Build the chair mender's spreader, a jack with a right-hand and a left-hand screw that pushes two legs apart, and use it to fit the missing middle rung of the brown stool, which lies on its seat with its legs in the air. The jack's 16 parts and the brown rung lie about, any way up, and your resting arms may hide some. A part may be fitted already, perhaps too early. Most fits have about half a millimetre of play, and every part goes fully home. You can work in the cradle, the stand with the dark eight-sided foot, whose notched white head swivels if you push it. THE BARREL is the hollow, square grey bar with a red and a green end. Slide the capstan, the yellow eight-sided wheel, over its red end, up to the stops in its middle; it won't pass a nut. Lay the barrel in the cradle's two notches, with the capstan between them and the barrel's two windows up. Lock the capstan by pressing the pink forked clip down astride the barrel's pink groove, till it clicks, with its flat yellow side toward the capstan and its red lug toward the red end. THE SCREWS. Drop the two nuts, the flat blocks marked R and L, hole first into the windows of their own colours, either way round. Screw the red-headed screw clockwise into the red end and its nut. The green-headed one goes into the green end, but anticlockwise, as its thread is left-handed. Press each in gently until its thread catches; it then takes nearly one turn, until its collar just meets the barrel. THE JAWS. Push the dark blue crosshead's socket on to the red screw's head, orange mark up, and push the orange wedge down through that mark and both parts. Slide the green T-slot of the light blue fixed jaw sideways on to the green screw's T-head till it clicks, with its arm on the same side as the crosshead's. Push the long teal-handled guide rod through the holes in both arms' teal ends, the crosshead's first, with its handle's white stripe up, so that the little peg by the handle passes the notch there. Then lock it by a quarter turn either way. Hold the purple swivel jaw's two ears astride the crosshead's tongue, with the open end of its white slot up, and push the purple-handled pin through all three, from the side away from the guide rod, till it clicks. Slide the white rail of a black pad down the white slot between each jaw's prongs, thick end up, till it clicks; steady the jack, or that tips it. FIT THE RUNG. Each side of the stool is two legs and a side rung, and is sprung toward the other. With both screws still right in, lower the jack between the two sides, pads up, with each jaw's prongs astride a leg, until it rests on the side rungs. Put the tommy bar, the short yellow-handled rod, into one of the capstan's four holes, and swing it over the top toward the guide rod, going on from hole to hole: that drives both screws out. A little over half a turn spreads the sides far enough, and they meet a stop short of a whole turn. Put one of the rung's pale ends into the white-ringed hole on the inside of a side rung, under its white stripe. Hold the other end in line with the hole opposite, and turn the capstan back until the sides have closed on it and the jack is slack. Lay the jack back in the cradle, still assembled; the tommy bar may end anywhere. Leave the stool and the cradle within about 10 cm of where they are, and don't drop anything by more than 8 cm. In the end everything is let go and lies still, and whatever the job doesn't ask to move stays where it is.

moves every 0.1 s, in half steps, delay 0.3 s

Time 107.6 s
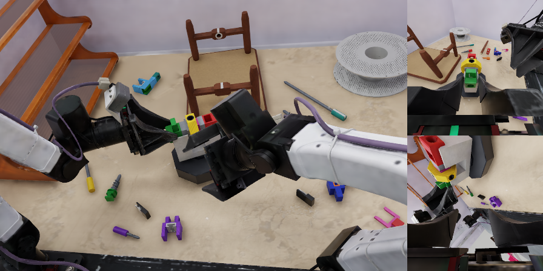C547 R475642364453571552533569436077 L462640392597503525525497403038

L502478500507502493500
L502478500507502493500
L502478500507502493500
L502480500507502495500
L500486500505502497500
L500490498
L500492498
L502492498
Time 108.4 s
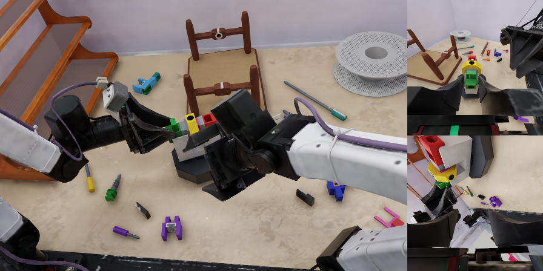C547 R475642364453571552533569436077 L462639393597500525525499403038

L502494500
L502494500
L502494500
L502494500
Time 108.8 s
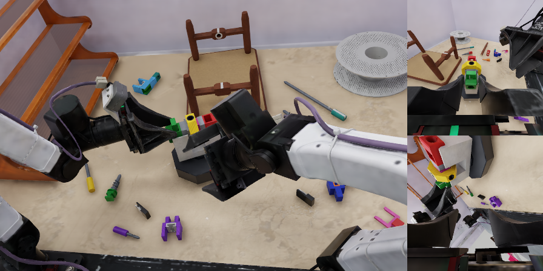C547 R475642364453571552533569436077 L462638393597500524524499403038

hold
hold
hold
hold
L504486501
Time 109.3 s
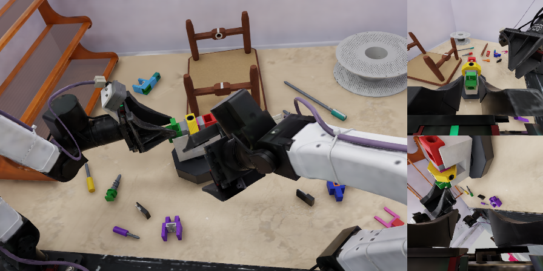C547 R475642364453571552533569436077 L462637392597499524524500403038

L508468499
L510450500
L512444502
L508458510483490505500
L503472519463482512500
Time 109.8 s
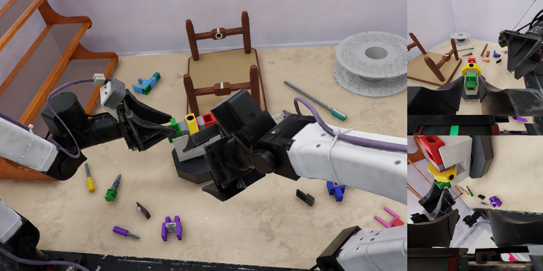C547 R475642364453571552533569436077 L462635393597499524524501403038

L492486519450472515500
L483496515444468518500
L473520505439464521500
L465538500437464523500
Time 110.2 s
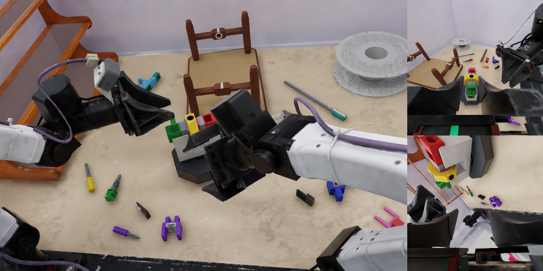C547 R475642364453571552533569436077 L464623393597498526526498403038

L457554492438460525500
L452560487441460524500
L444566482445458524500
L440570481449458523500
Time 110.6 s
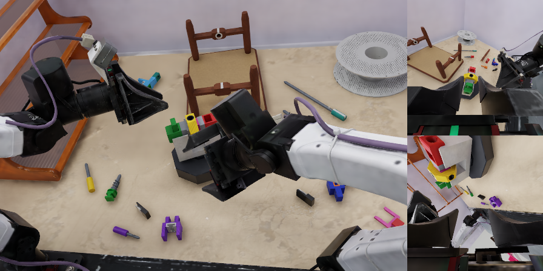C547 R475642364453571552533569436077 L460620393592511538540479411038

L435576480451456525500
L429584475453456526500
L446574482463466522500
L445582480467466522500
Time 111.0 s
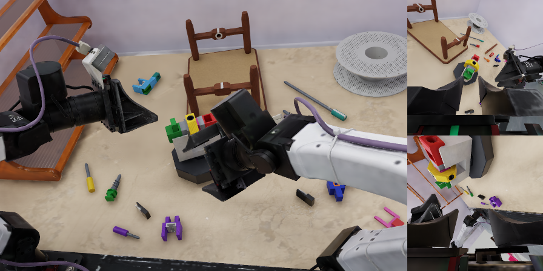C547 R475642364453571552533569436077 L453626390582529549557465426038

L439594477467466522500
L444592475469470523500
L436596474471468523500
L434594474473466524500
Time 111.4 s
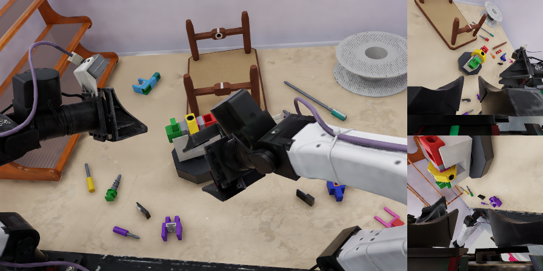C547 R475642364453571552533569436077 L446632387571543556570459442038

L434596474475468524500
L430598471475466526500
L428596472477466526500
L428596472477468526500
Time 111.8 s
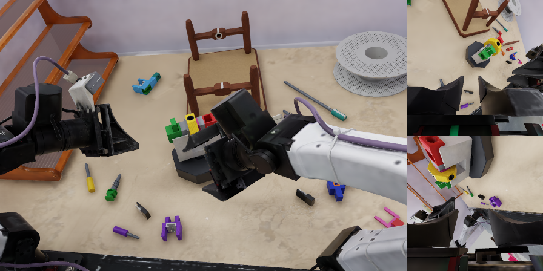C547 R475642364453571552533569436077 L438641383560554559580459456038

L441578477482474523500
L447568480486476522500
L450560483488480520500
L450560483489480518500
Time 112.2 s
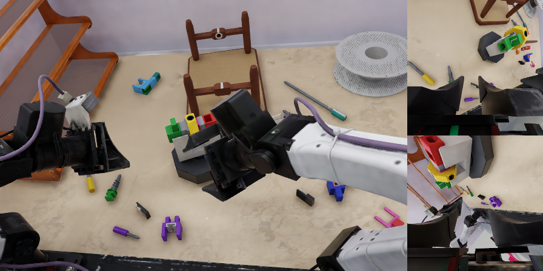C547 R475642364453571552533569436077 L430651380547564561588463471038

L452558483489482518500
L458552484491484517500
L462548487491486517500
L464546487491488517500
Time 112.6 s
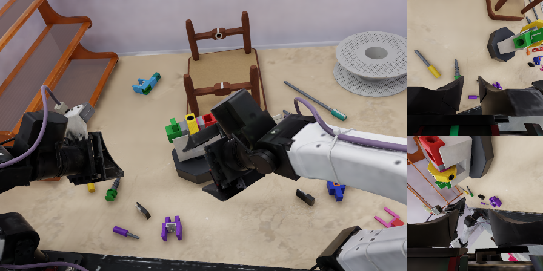C547 R475642364453571552533569436077 L425656378539568562592467479038

L466544488491488515500
L466544486491490515500
L466544486493490515500
L472538489493492515500
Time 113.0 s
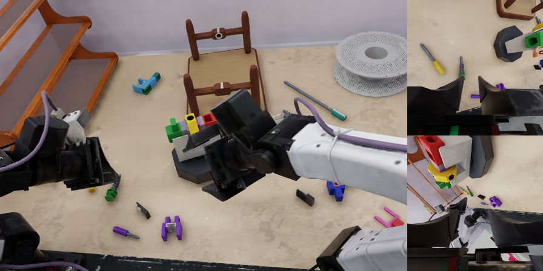C547 R475642364453571552533569436077 L422658377534570562594469484038

L475534491494492513500
L479532492494494513500
L481530492494496511500
L481530492494496511500
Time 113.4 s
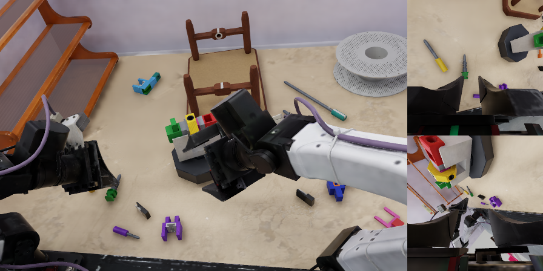C547 R475642364453571552533569436077 L420660376531571563595470487038

L481528492496496511500
L483524493496496509500
L487518496497498508500
L492510497
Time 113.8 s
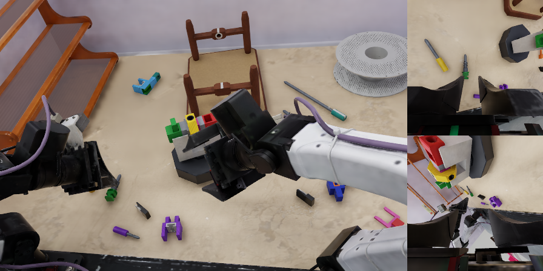C547 R475642364453571552533569435077 L420661376530572563595471488038

L496504499
hold
hold
hold
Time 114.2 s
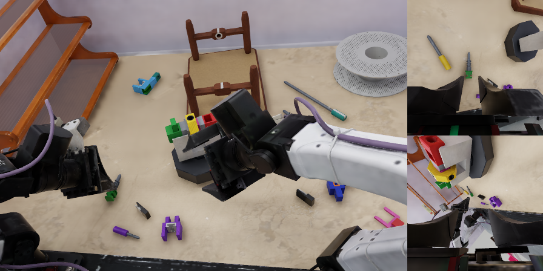C547 R475642364453571552533569435077 L418663375527574562596474489038

L502504500505502515500
L502506500509502528500
L504508503513502541500
L502500511518498544500
L502492523519492528500
L503486527519490510500
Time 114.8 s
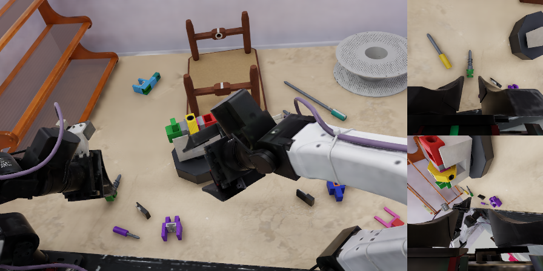C547 R475642364453571552533569435077 L418666373522576561598484486038

L503488527515490497500
L509484526514492490500
L509494520512494492500
L505502515507494493500
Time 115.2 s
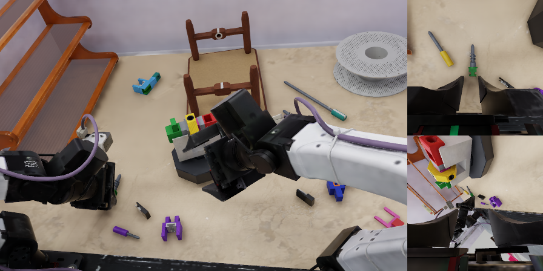C547 R475642364453571552533569435077 L417670372508578562598504483038

L504508513507494495500
L506510511505494495500
L506506511505496495500
L506500511505496493500
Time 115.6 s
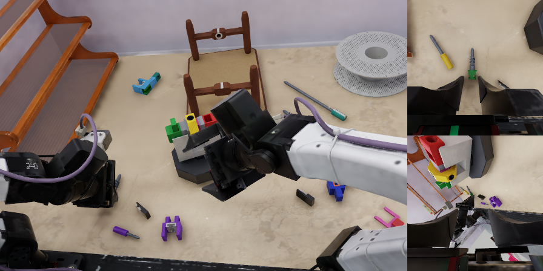C547 R475642364453571552533569435077 L417670373508576565599503484038

L508494512507496493500
L504494511505496495500
L504494509505496495500
L502494509505496497500
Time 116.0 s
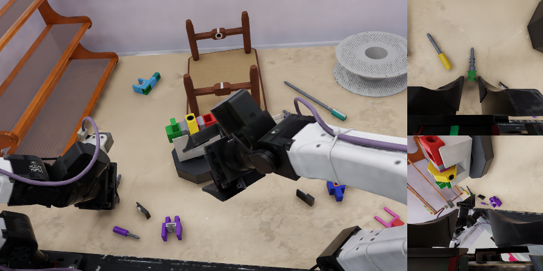C547 R475642364453571552533569435077 L417672374508576565599503484038

L502494509505496497500
L501496506
L501496504
hold
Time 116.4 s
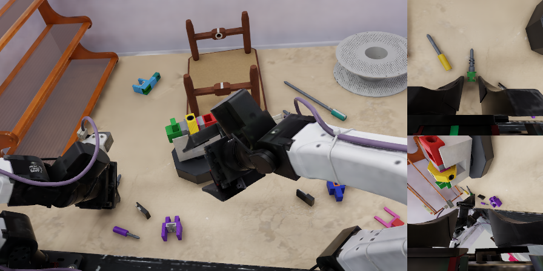C547 R475642364453571552533569435077 L418672374509575566599502485038

hold
hold
hold
L500500500500500500469
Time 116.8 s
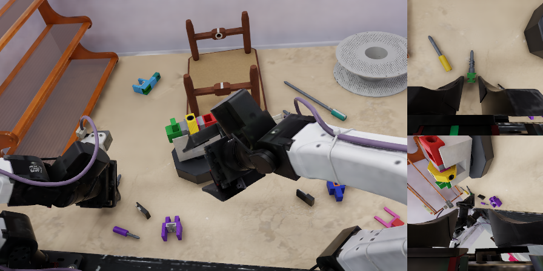C547 R475642364453571552533569435077 L418672375508574567599501486038

L500500500500500500469
L500500500500500500478
L500500500500500500490
L500500500500500500490
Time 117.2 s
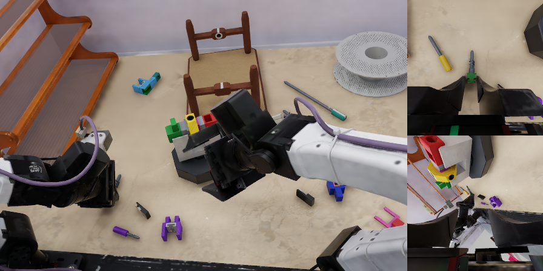C547 R475642364453571552533569435077 L418672375508574567599501486024

L500500500500500500490
L500470500
L500440500
L502442500
L506452503
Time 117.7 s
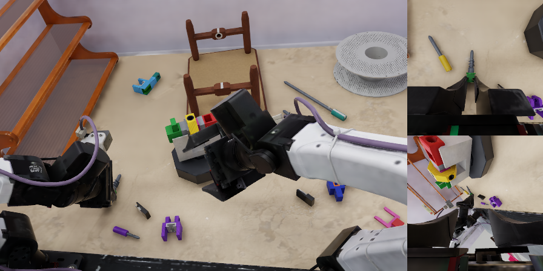C547 R475642364453571552533569435077 L418672375508574567599501486018

L498482498
L493496495495502505490
L496494497
L500492498
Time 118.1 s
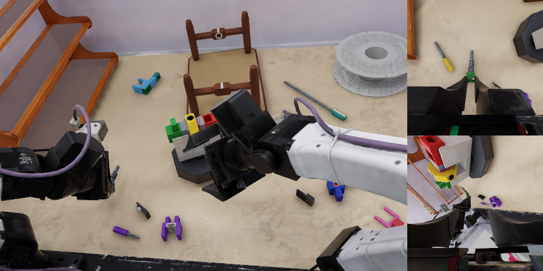C547 R475642364453571552533569435077 L419665376510572568599499487018

L504490499
L508490499
L508492499
L506496499
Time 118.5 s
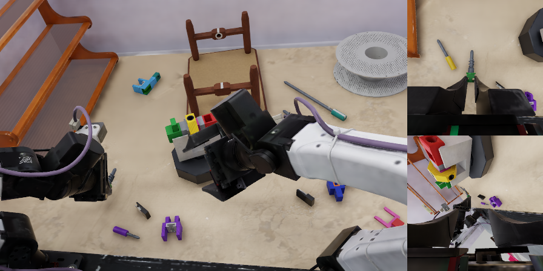C547 R475642364453571552533569435077 L417665375507574567599502487018

L504500499
L504500499
hold
hold
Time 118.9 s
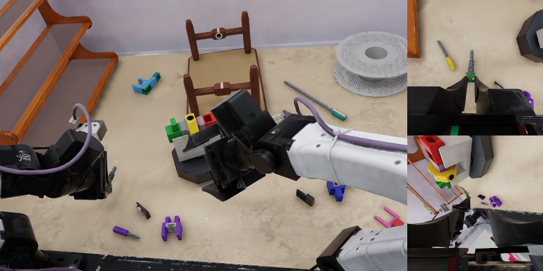C547 R475642364453571552533569435077 L418664375508574567599501487018

hold
hold
L505492497491508504490
L509486494478518510490
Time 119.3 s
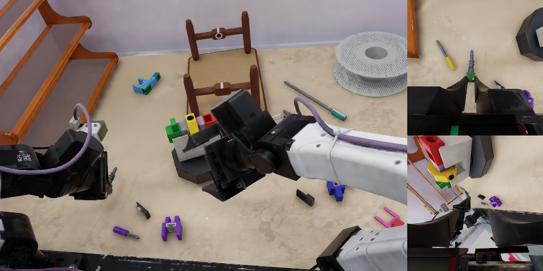C547 R475642364453571552533569435077 L418665375509574567599501486018

L512484490469526513490
L511492484461532515490
L507502473457538514490
L508504467455542512490
L510502467454544506490
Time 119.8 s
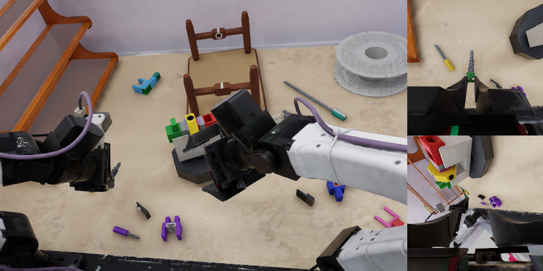C547 R475642364453571552533569435077 L421660376512579561598501480018

L514502468455546502490
L516500468456546498490
L520498469457546492490
L523496472458546486490
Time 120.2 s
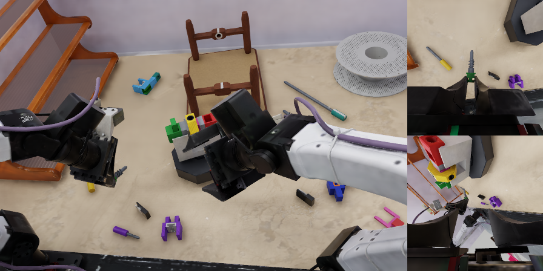C547 R475642364453571552533569435077 L423659375517589543593499464018

L525492476459546482490
L526490478460546474490
L530488481463544471490
L531484485466542463490
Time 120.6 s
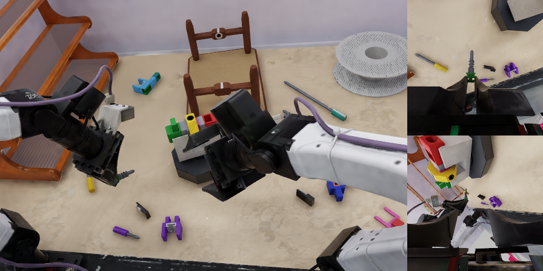C547 R475642364453571552533569435077 L425657374526594522585488449018

L533482488469542460490
L534478494472538454490
L535476496475536451490
L534472502477534447490
